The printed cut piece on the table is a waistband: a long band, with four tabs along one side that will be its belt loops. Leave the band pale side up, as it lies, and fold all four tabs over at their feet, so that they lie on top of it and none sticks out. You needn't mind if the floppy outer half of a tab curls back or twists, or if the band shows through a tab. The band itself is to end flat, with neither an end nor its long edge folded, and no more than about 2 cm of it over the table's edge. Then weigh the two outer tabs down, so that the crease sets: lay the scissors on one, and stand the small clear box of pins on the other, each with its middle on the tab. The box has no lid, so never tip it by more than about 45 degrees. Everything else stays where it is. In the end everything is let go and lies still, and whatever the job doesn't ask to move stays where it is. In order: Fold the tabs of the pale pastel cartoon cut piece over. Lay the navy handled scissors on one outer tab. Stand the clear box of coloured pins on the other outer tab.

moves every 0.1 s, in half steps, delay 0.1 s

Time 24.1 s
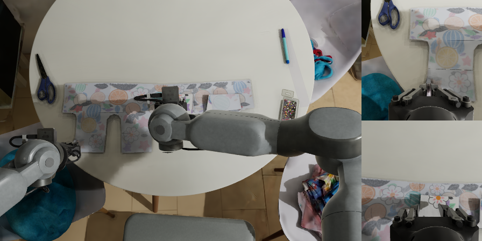C569 R491752365497582558600499507042e575658298 L415765334498589545600500504009e369656238

R498480496
R506486497500500502505 Le499490508
R518492496498500500505 Le497488508
R524492495498502502500
R526492497498504502500e527504490
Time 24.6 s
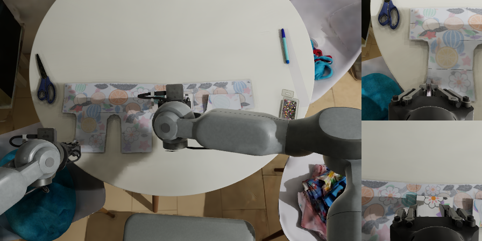C569 R495748365497582557600499506047e579657297 L415765334498589545600500504009e369655239

R526494495
R524496495498502502500
R523496493498504502500
R519494493
R517496494 L500494500
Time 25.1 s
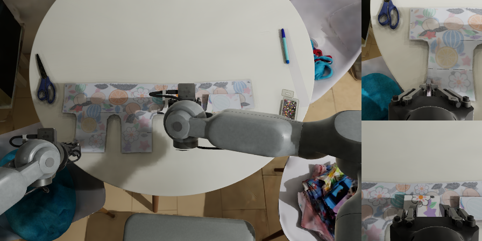C569 R502748364499583556600500503047e585657296 L415765334498589545600500504009e369654239

R522498495498502500500 L498488502
R524498497 L498484502
R524498495498502502500 L499482504
R526498495 L501482504
R524498495498504502500 L501482504
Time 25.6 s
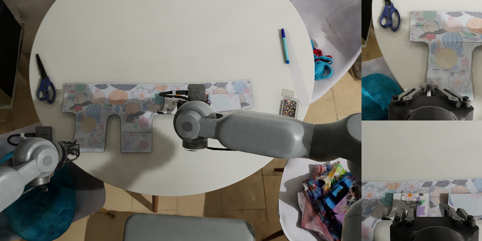C569 R510748362500583555600500501047e590656294 L415762334498589545600500504009e368652238

R524498495 L501482504e497482504
R520496495 L501484504e497482504
R522498497500502502508 L499484506
R524498497498502502508 L499484508
R524498495498502502505 L499482510
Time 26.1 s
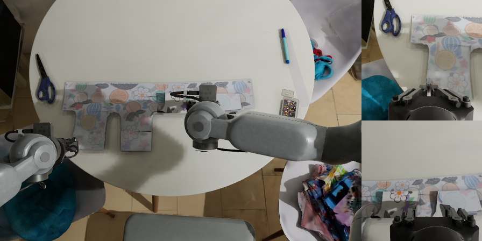C569 R516748362502584554600500498051e595655292 L415758335498589545600500504009e368650239

R524498495 L499482510
R524498495500502502500 L499482510
R526498497498504500500 L497480510
R524498495 L498480512
R522498495 L499482510
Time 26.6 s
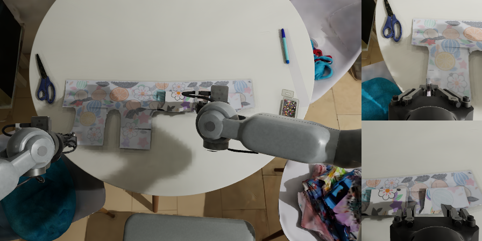C569 R523749361503585553600500495054e600655289 L415754337498589545600500504009e368649239

R522498495500502502500 L500484512
R524500497 L498484516
R524500495498502502500 L498484518
R526500495e517486494 L498484518
R524498495498502500500e517486494 L498484518e500490512
